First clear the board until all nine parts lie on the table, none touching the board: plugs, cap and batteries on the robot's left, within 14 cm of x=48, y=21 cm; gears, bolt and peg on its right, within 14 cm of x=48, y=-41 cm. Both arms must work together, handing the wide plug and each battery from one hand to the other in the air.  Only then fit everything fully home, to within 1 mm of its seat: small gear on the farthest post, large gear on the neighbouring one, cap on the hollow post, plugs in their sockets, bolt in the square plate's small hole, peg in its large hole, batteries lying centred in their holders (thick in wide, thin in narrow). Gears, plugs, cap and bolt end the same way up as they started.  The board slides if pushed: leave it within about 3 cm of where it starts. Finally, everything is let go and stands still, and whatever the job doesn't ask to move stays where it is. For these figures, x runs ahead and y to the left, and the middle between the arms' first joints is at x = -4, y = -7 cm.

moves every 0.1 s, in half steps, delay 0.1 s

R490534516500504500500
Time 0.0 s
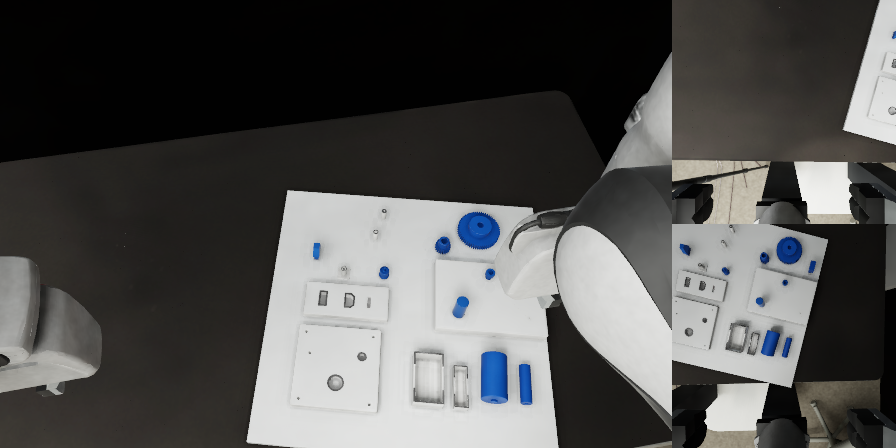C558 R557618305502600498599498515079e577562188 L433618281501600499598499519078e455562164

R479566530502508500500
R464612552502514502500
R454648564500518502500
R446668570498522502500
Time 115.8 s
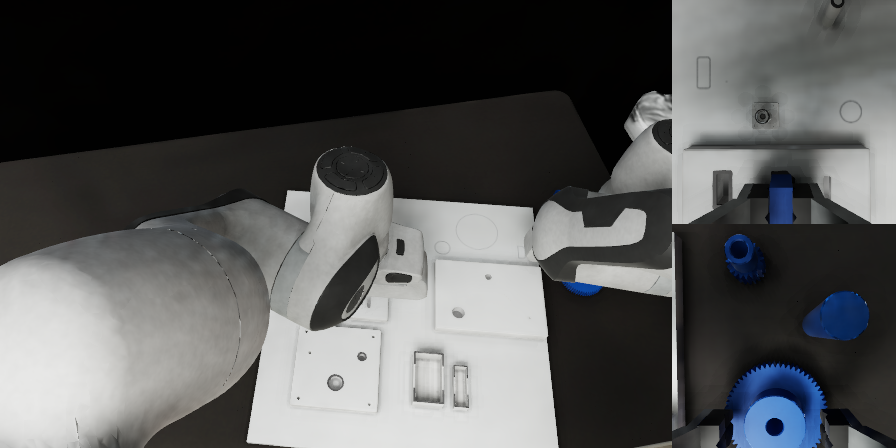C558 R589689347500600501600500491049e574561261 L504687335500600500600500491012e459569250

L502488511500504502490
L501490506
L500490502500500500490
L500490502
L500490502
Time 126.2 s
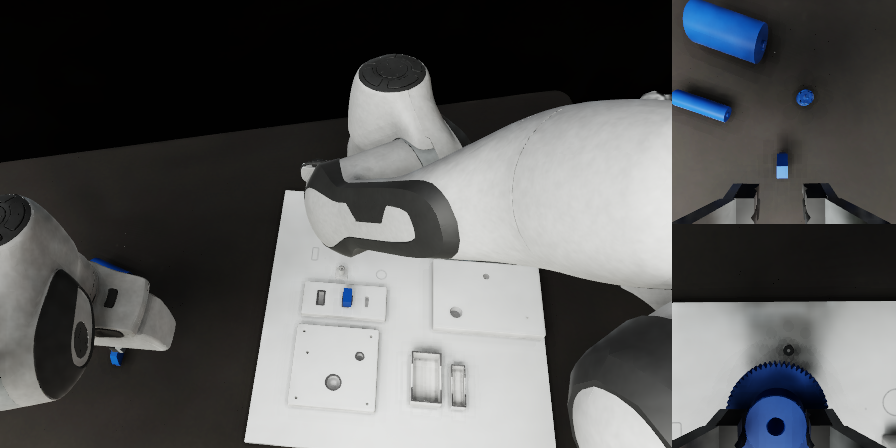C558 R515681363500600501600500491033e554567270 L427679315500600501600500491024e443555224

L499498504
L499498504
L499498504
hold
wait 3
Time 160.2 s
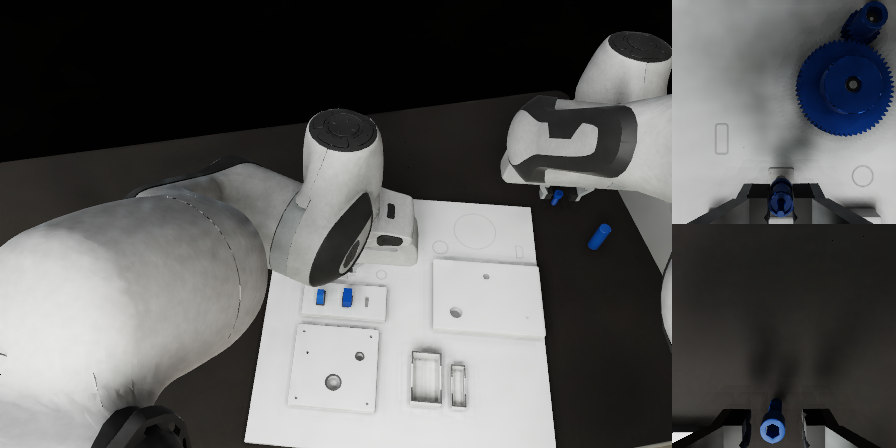C558 R586688379500600500600500492028e573573280 L502686347500600500600500492013e459573255

hold
hold
hold
hold
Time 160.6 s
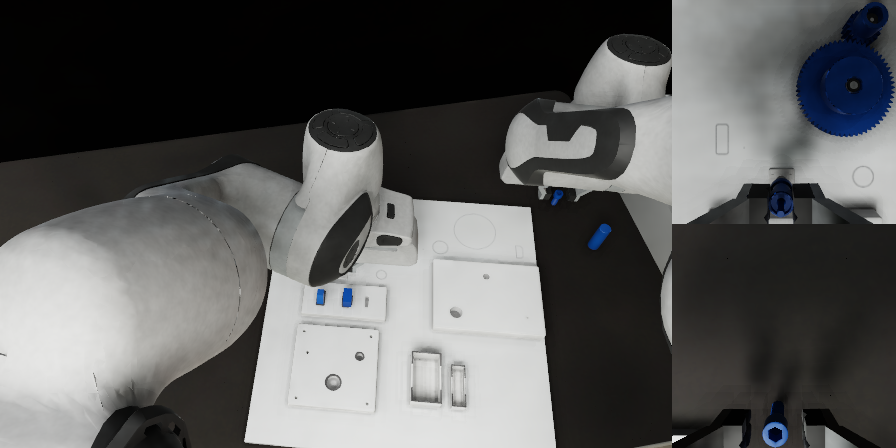C558 R586688379500600501600500492028e573573280 L502686347500600500600500492013e459573255

hold
R500498500500500500471 L500502500500500500516
R500498500500500500471 L500500500500500500516
R500498500500500500485 L500500500500500500516
R500498498500500500489 L502496500
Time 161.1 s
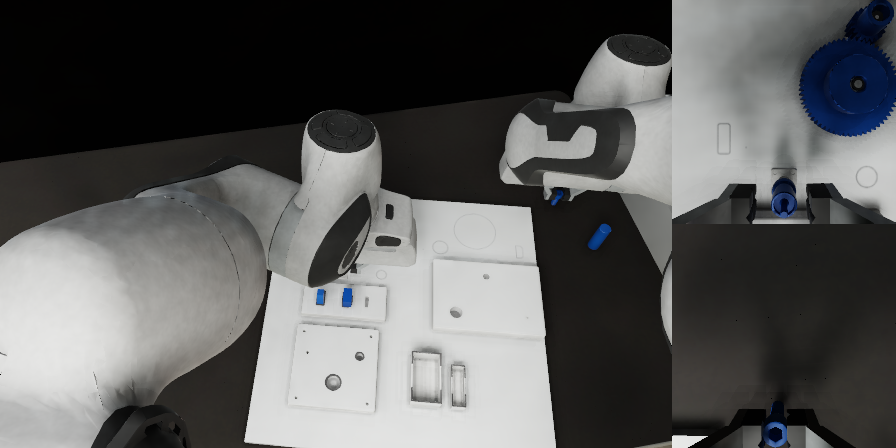C558 R586688379500600501600500492012e573573280 L501687347500600500600500492029e459573255

R500476498500500500489 L506472501
R498452498500500500489 L506450501
R471432473 L492436500500504500500
R443418449 L478424499
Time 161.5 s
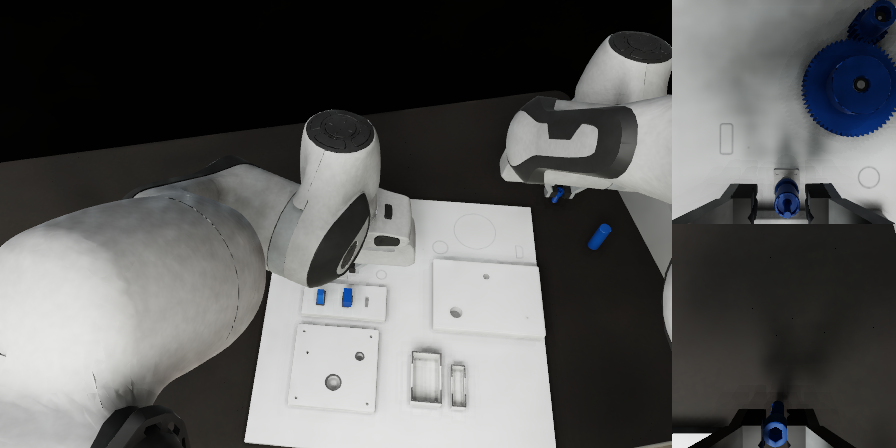C558 R585686380500600502600500492012e573572278 L501686347500600501600500492027e459573255

R405434410 L438434493498510500500
R376452383494504499490 L404448490496514499500
R361472364494504499490 L372464485494518499500
R361484358495504497490 L359476480494520499500
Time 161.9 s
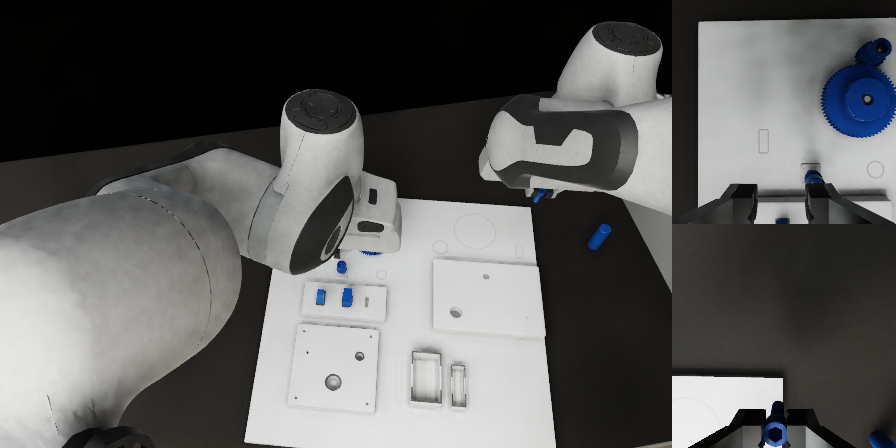C558 R572678372498600502600502493012e570565270 L493679349499600503599501489027e457569251

R366488361499504496490 L360480476495520497500
R371490364501504494490 L366480476495520495500
R373490367502504492490 L370480476495522493500
R375488369502504492490 L374480479497522493500
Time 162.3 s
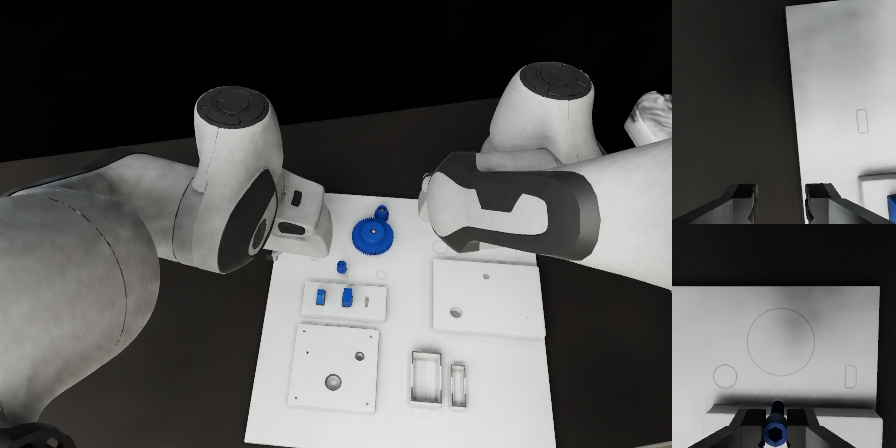C558 R549678353497600500600502493012e565559258 L470679348497600501598503481027e450567248

R374488371503504495490 L373480481499522494500
R376488373503502495490 L375482484500520492500
R384490381503502495490 L374482485500520492500
R392492391503504495490 L376482486500520492500
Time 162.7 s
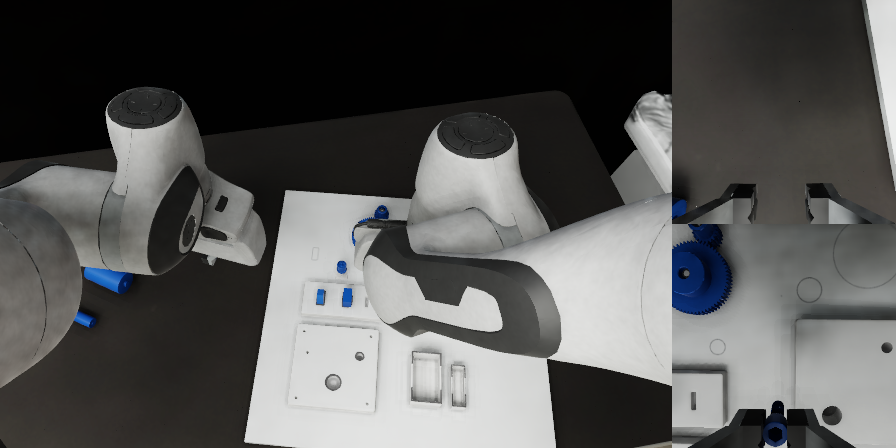C558 R528677335498600499600501493012e562556247 L449678347497600500596503473027e445565246

R405496406505504495490 L384484488502520492500
R418502417505504497490 L392484489502520492500
R438514436505504497490 L410484491502518492500
R455526452503504497490 L426486492502516492500
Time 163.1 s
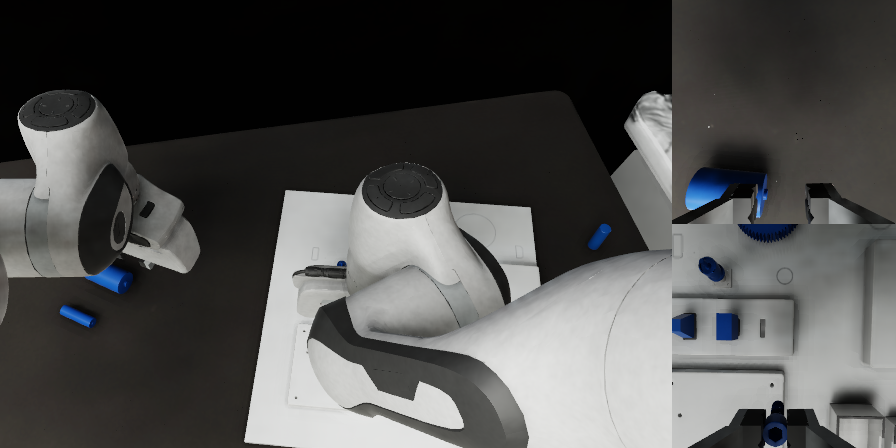C558 R512678321499600499600501493012e560555241 L429678346497600500594503466027e439565245

R477532473503504497490 L446486497502514492500
R490536488 L461486500502512492500
R496530499 L481486502502510492500
R498522502 L495486505502506492500
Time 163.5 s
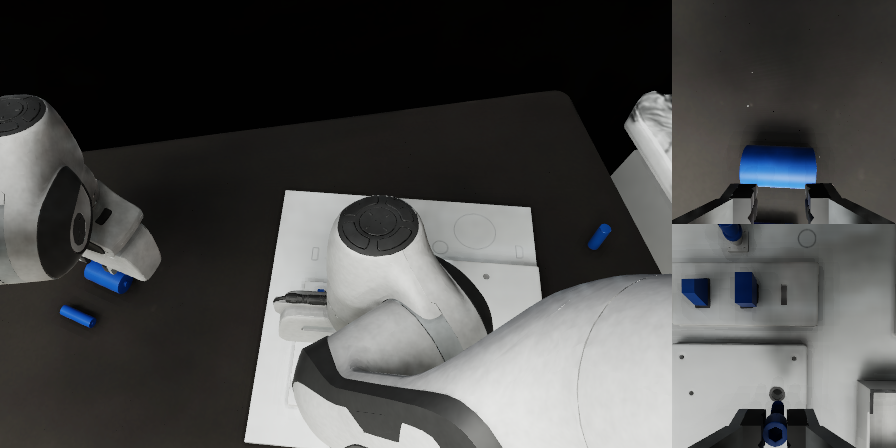C558 R508681316499600500600501493012e559555241 L419678344496600500592503461027e437565245

R497514503 L505486507502506492500
R497508503 L507486508502504492500
R497506503 L507486508502504492500
R497504503 L507486508502504492500
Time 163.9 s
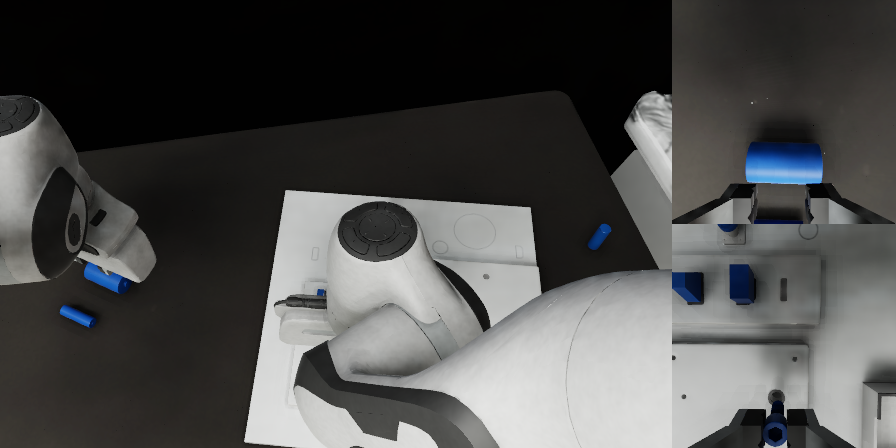C558 R508683315499600500600501493012e558555243 L418678344497600500592503460027e436565244

R497504503 L505488507502504492500
R497504503 L503490505501504494500
R497502503 L502492500
R497500503 L503496497
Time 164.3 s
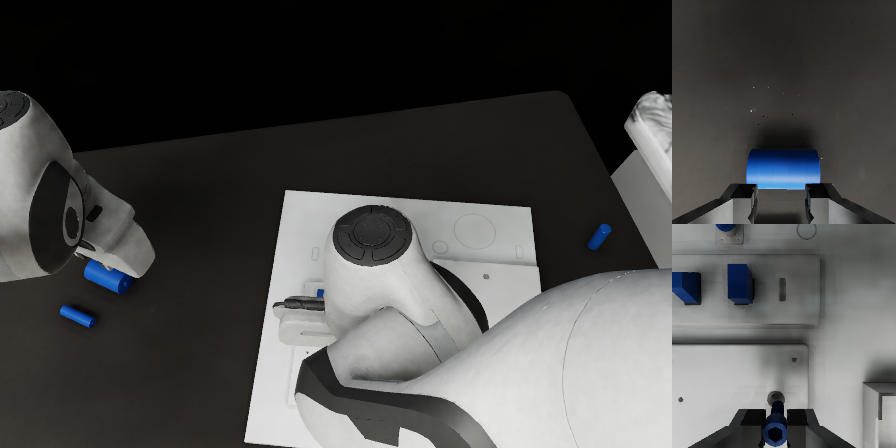C558 R508683315501600501600499492012e558555243 L419677345500600501591501459027e436565244

R499500504 L503498497
R499498504 L503498495
L501500494
L501500496
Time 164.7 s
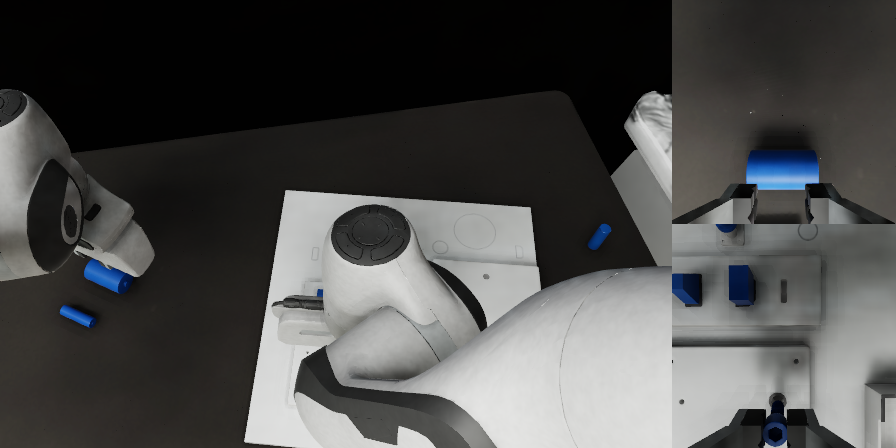C558 R508683316501600501600499491012e558555243 L419676346500600501591500458027e436565244

hold
hold
hold
R500504498 L500500500500498500540
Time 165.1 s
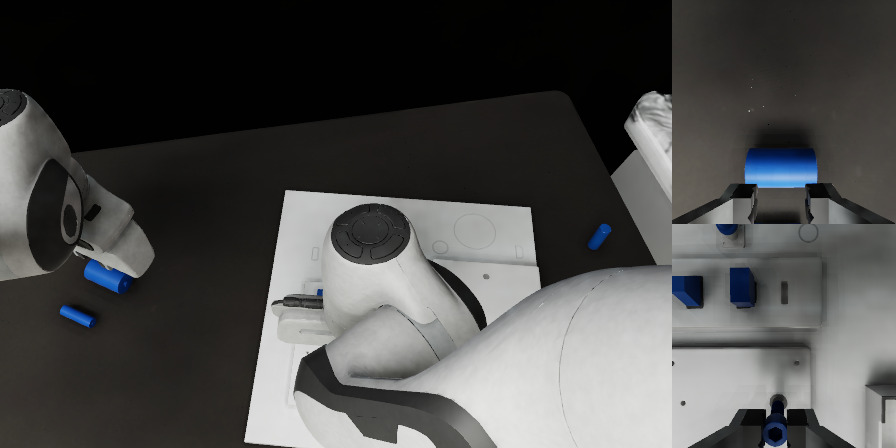C558 R508683316501600501600500491012e558555244 L419676345501600501591500458027e436565244

R500506498 L500500500500498500540
R500506498 L500500500500498502535
R500506498 L500500500500500502513
R500504500 L500506500
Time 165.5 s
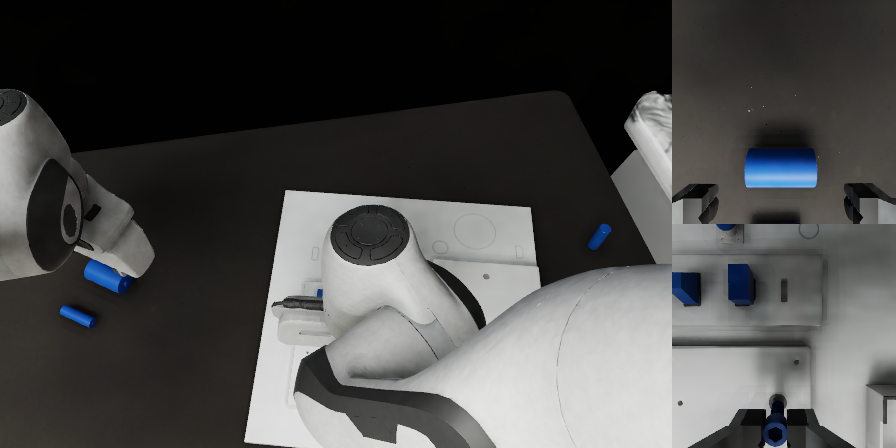C558 R508684316501600501600499492012e558556244 L419676345501600501591500458074e436565244

R500504500 L500512500
L500518500
L500524500
L498528500
R500502502 L498532502
L498534502
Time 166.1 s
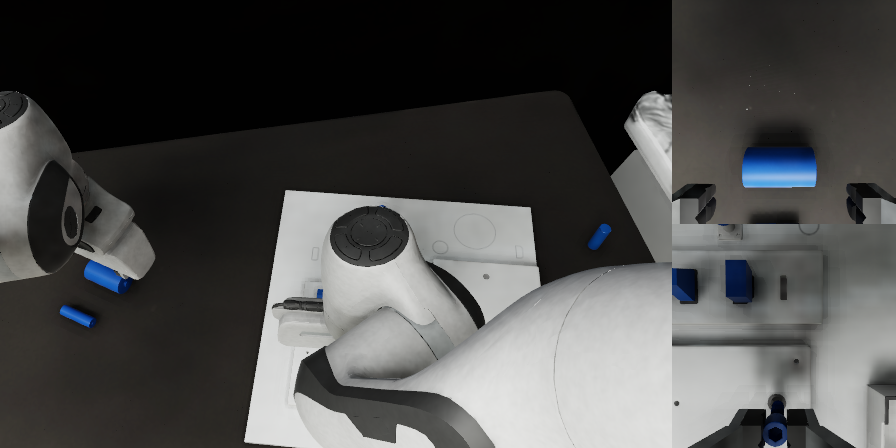C558 R508684316501600500600499492012e558556244 L419677345501600500591499458075e436565244

R500504500 L497534503
L497532505
L496532507
R500502500 L496530507
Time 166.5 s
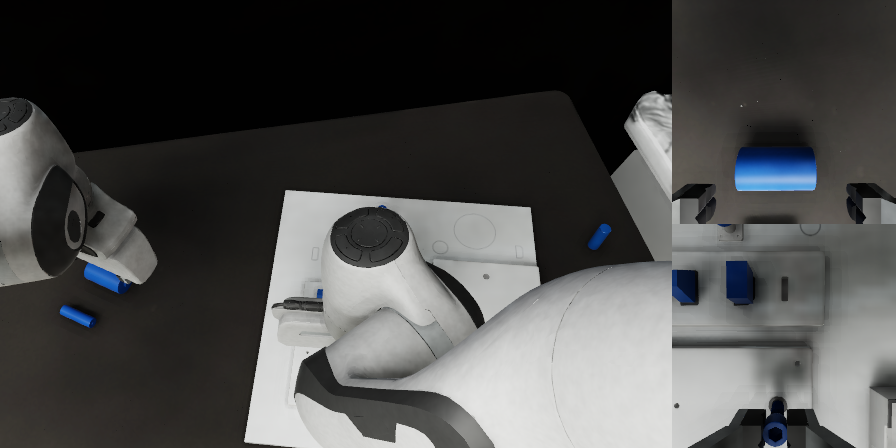C558 R508685316501600501600499492012e558556245 L419680344501600499591498458075e436566246

R500502500 L494530507
R500502502500496500490 L494530507
R500504502500490500490 L494530507
R497504503500502500490 L494528507
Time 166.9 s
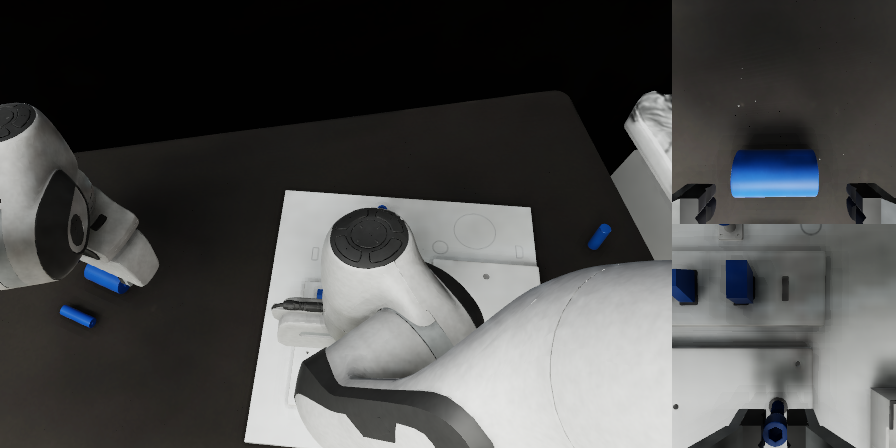C558 R508685316501600501600499492012e558556245 L419682344502600499591498458075e435567246

R497502503500514502490 L494528507
R497502505500502502490 L494526507
R497502505500486502490 L494526507
R497502505500496502490 L492524507
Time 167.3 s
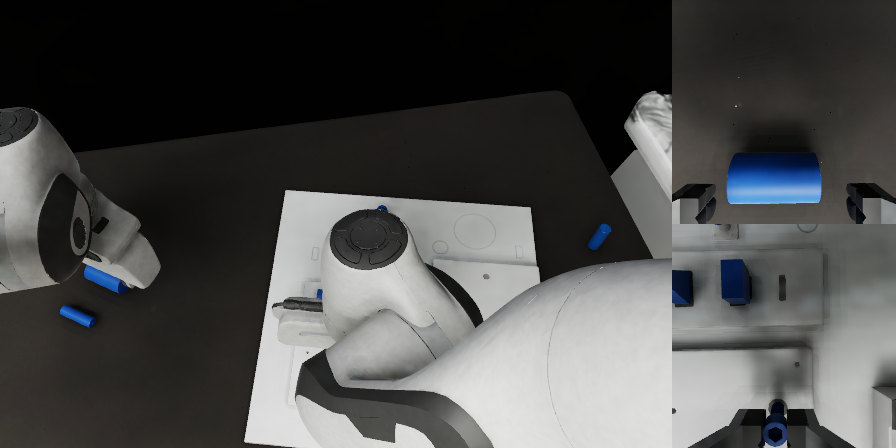C558 R508686316501600501600499490012e557556246 L419683344502600499591498458075e435567247

R497502503500510502490 L492524507
R500502502500506502490 L492524507
R500502498500498502490 L492524507
L492522507
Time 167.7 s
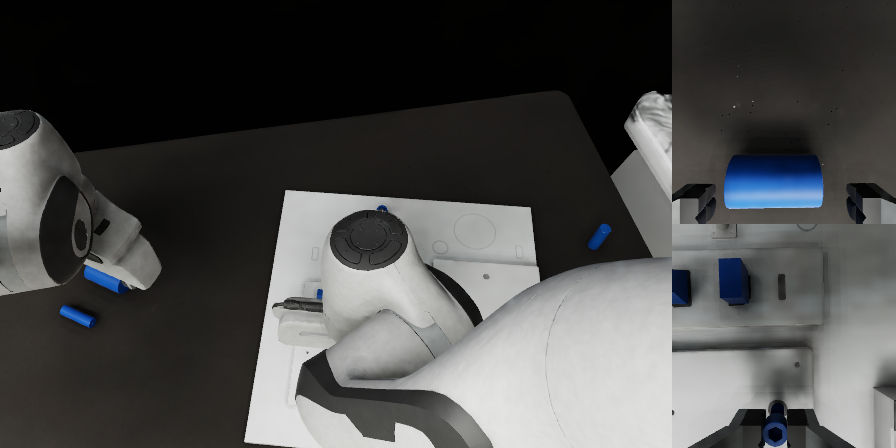C558 R508686316501600501599499489012e557556246 L420684344502600499591498458075e435567248

L492520507
L492518507
L492516507
L493516503
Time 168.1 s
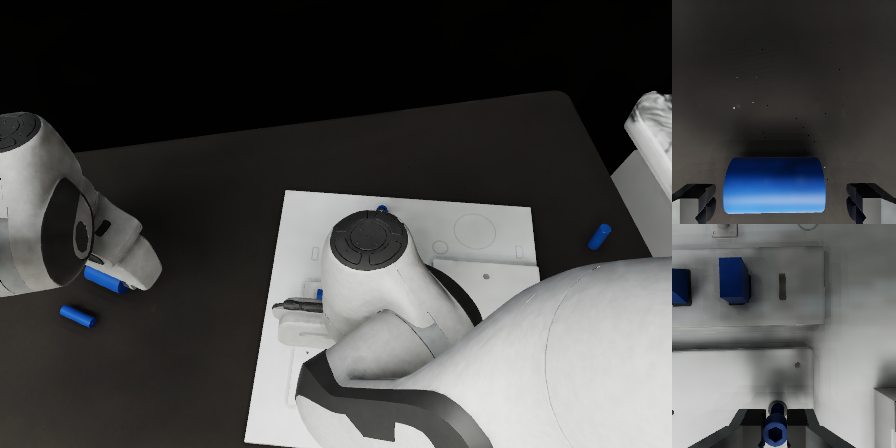C558 R508686316501600501599499490012e557556246 L419685345502600499591498458075e435568248

L496512501
L498506502
hold
L502496500
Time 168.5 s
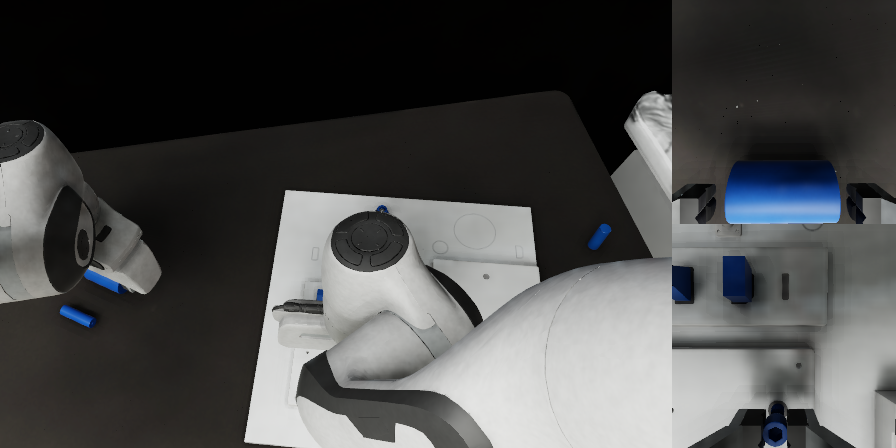C558 R508686316500600501600500492012e557556246 L418687345500600501591500458075e434569249

L502496500
L502496500
L500496500
L500496500
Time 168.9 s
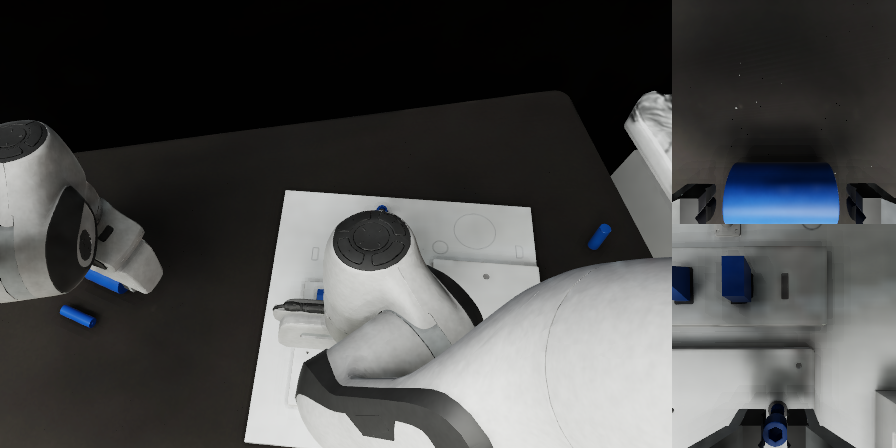C558 R508686316500600501600500491012e557556246 L419687345500600501591500458075e434569249

L500496500
L500496500
L500496500
L500496500
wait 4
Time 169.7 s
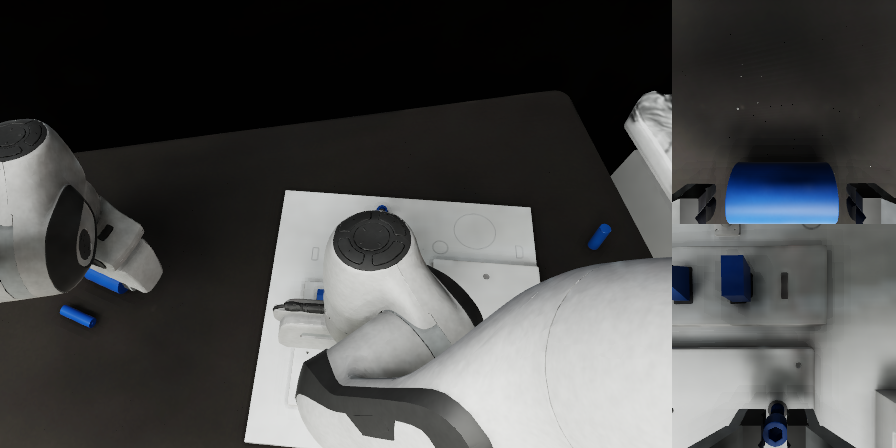C558 R508686316500600501600500491012e557556246 L419687345500600501591501458075e435568249

R500502500
R500504500
R500508500
R500510500
R500510500
R500510500
R500510500
R500510500
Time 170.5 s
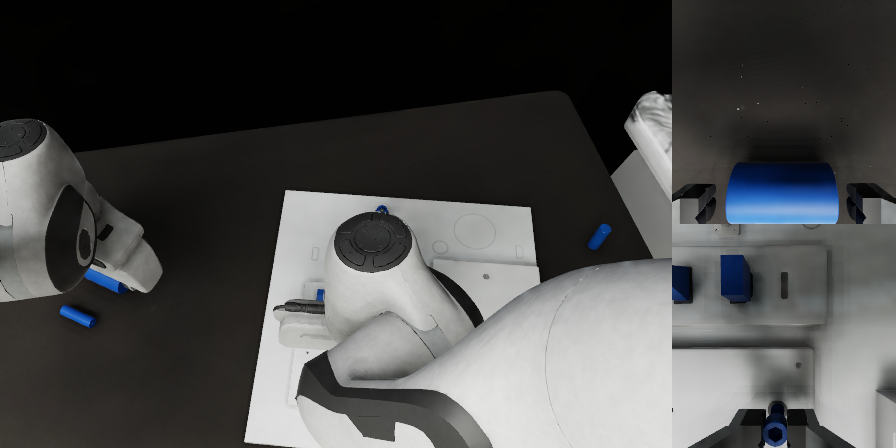C558 R508686316500600501600500491012e557556246 L419687345500600501591501458075e435568249

R500508500
R500508500
R500506500
R500504500
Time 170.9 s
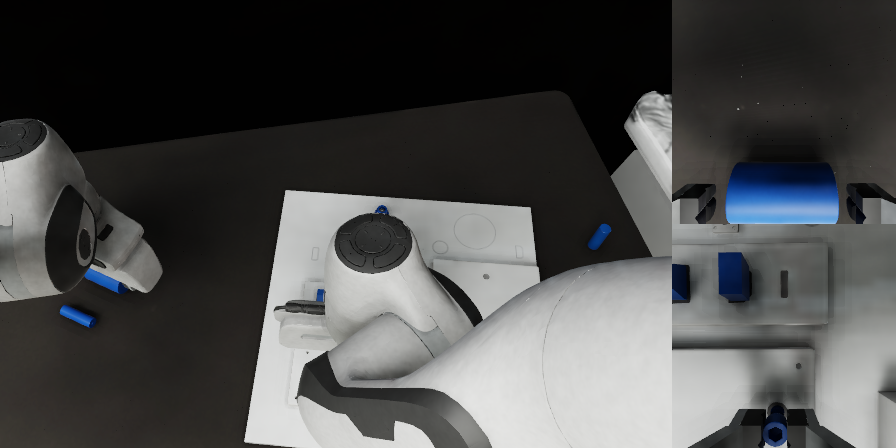C558 R508687316499600501600501491012e557556246 L419687345500600501591501458075e435568249

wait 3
R500500500500500498515 L500500500500500500460
R500498500500500498515 L500500500500500500460
R500498500500500498515 L500500500500500500460
R500496500 L500500500500500500460
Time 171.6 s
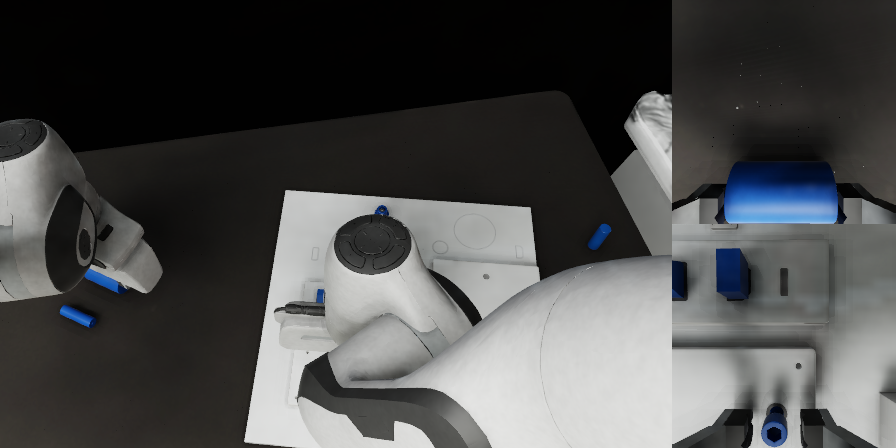C558 R508688316500600501600500492027e557556247 L419687345500600500591500458058e435568249

R500470502 L500476500500504500460
R499446504 L502452498500506500460
R512424511 L533424489500520500490
R527408516 L563404481500532498490
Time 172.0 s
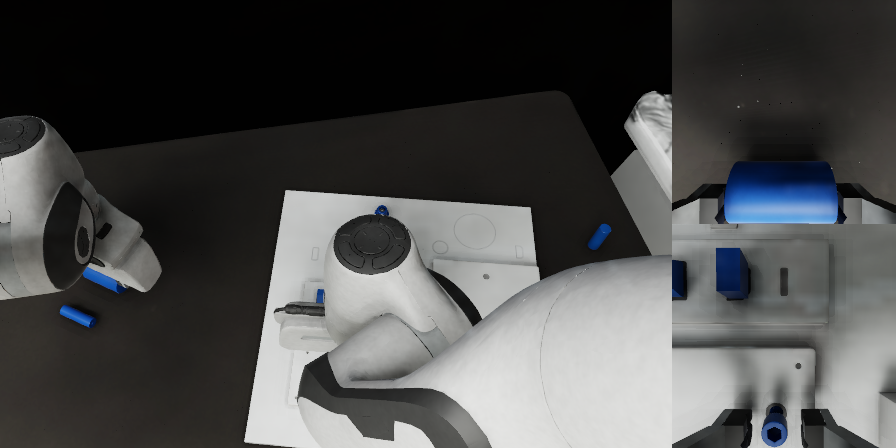C558 R508687316500600501600500492027e557556246 L419685345500600500591500458058e435567248

R565414530 L612420465500546498490
R599428546 L647444445500552498490
R625450555 L668472432500556498490
R637468558 L676490425500558498490
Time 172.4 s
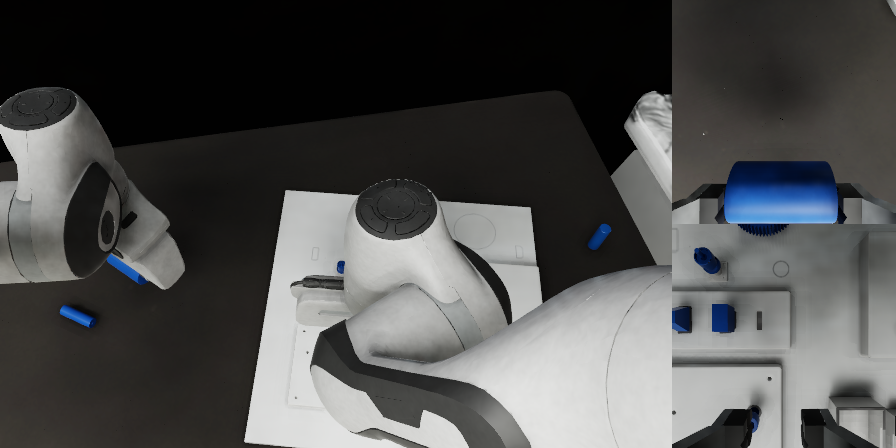C558 R516677321501600503600499492027e561554240 L434674342499600500581500441058e441562240

R637480556 L672498424500558498490
R633484555 L666498429502558498490
R630484554 L664498433505558497490
R626484560 L663498437507558497490
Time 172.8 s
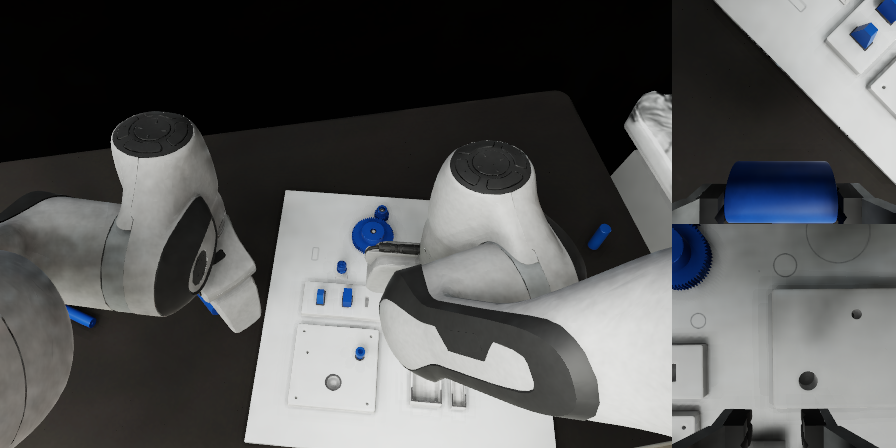C558 R537676330501600502600499491027e565554240 L462673331499600497562499421058e448559233

R626486564 L662498439507558495490
R625488567 L664498441507558495490
R626492570 L664498443505558495490
R626492572 L665498445505558495490
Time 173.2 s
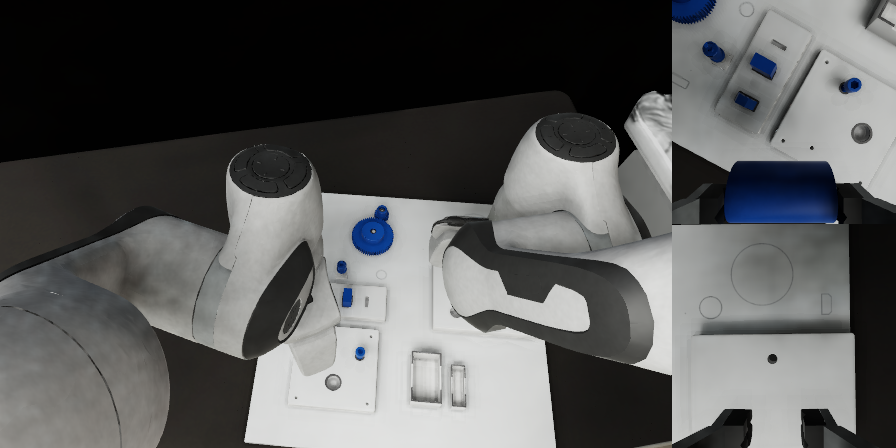C558 R557675339501600503600499490027e568554243 L488673321498600498538499407058e453557229

R627494574493500503500 L656500449505556495490
R627494576493500503500 L648500456505554497490
R620494573495500503500 L632504467505548497490
R614494571 L622508477503544495490
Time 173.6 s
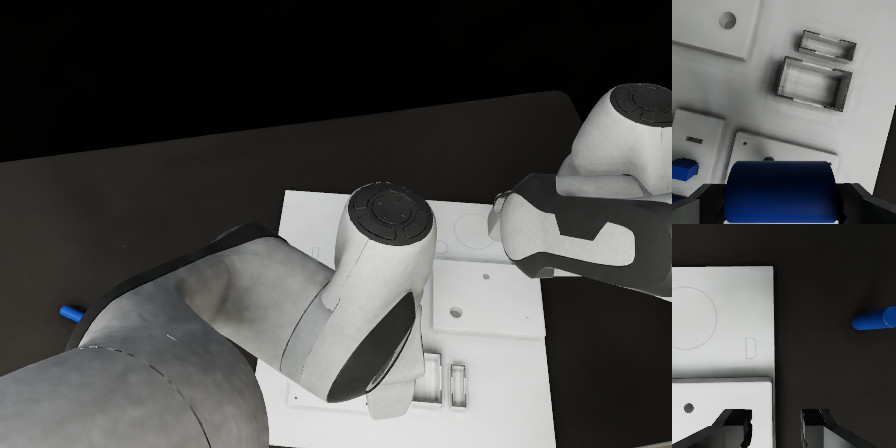C558 R577675348502600502600498490027e571556250 L512672311498600500513500401058e458557228

R597494564497500505500 L601522489501536494490
R584494557497498505500 L582532497499530494490
R564492546497498505500 L554542507499522494490
R549492539497498505500 L535546516499514494490
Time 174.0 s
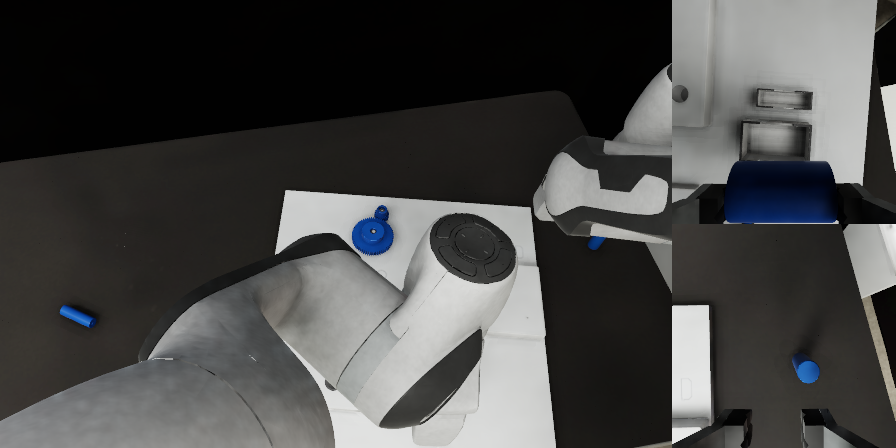C558 R592675356503600502599498490027e573559258 L525674306497600501497501400058e461558230

R527490528497500505500 L523536519500510492490
R512490519497500505500 L518524520500506492490
R504488511497500505500 L516512520502504492490
R502488509497500505500 L514506519503504495490
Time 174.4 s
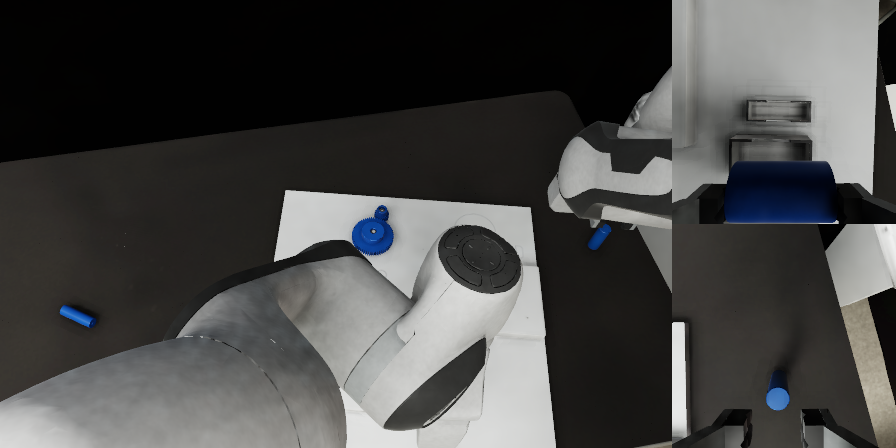C558 R596676359503600501600497490027e574561261 L527678305498600500494499400058e462560234

R501486506499500506500 L512504519503504495490
R501486506499500506500 L513506517501504494490
R503488507 L509506514501504494490
R503490503 L506506511
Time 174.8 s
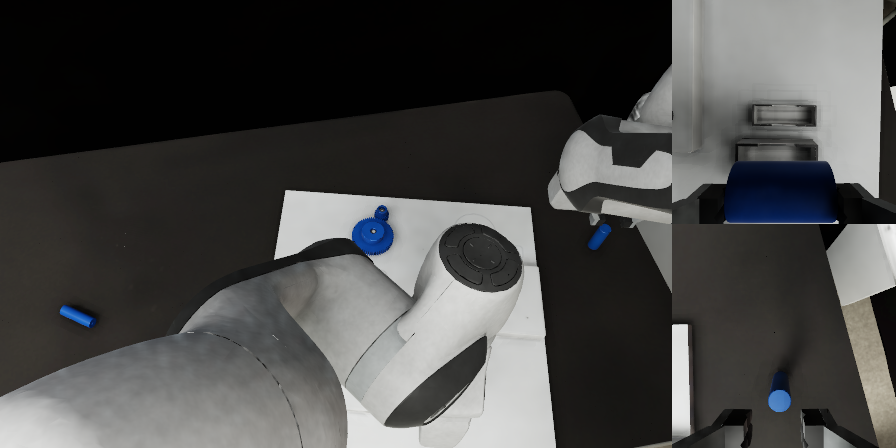C558 R596675360501600501600499490027e574561261 L528678307499600501493501400058e462561235

R502494500 L503504507
L499502504
hold
hold
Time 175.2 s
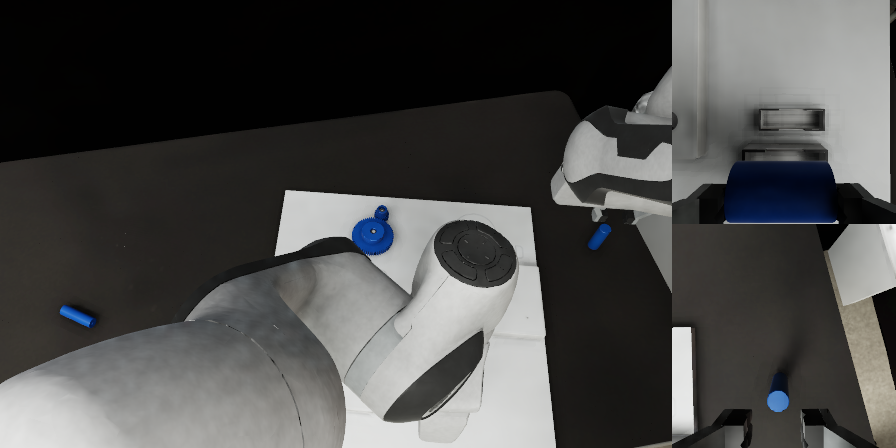C558 R597674360500600501600500490027e574561261 L529679308501600501492501400058e462561236

hold
L501498496
L501498496
L501498496
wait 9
R500508500500500500506 L498500498
R500518500500500500506 L497504497
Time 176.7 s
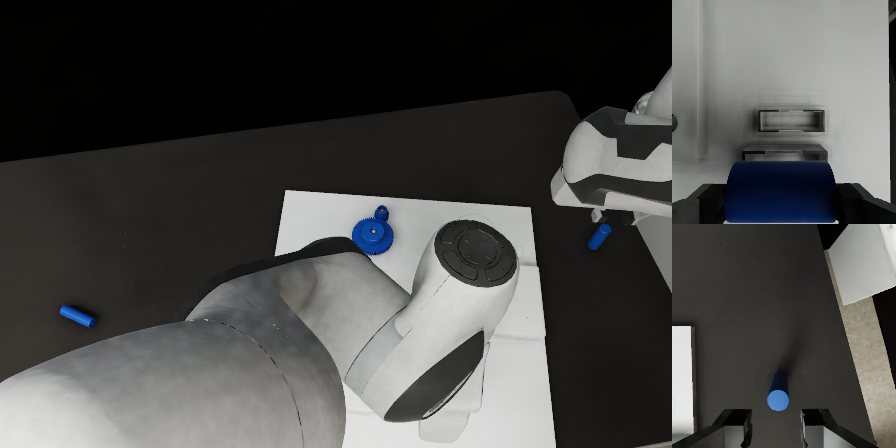C558 R597674360500600500600500490028e575561261 L529679308501600501491501400058e462561236

R500528502500500500505 L497506497
R501536504 L497506497
R502542509 L498508498
R502544511 L498508498
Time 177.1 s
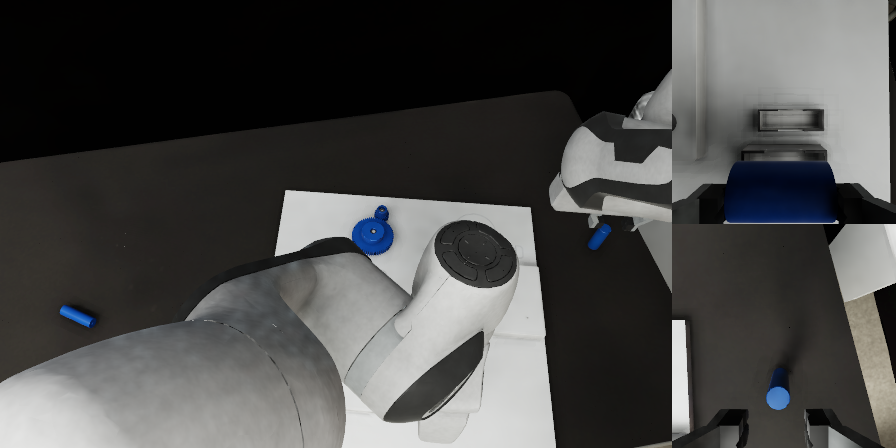C558 R596677359500600499600500490031e575561262 L529679308501600501491501400058e462561236

R501542513 L498508498
R501540513 L498510498
R501536513 L500510500
R501534513 L500510500
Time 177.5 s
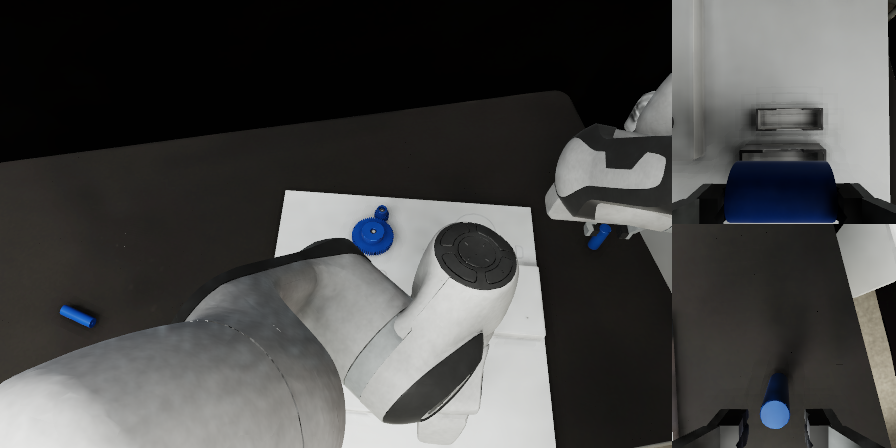C558 R597682359500600498599500490031e575563265 L528679308500600501491501400058e462561236

R499530512 L500510502
R499528512 L502510502
R499524512 L502512502
R499522512 L502514502
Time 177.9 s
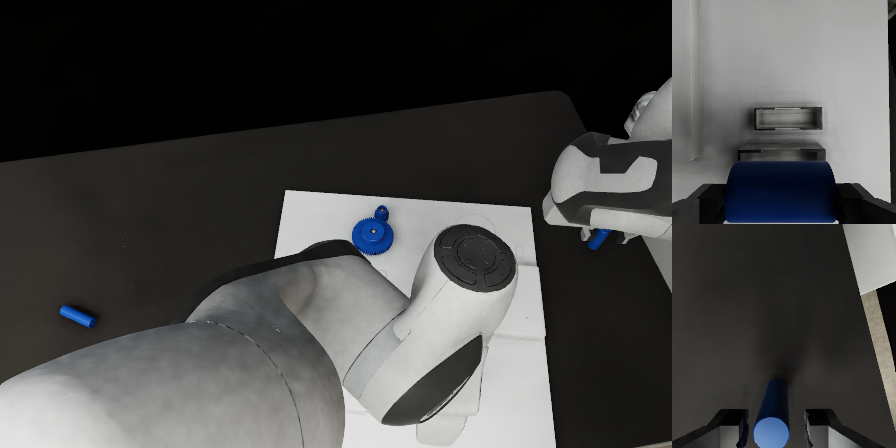C558 R597685359500600498599500490031e575564267 L528680307500600501490501400058e462561236

R499516512 L502514502
R499514512 L502512502
R499510512 L502512502
R499510512 L502510502
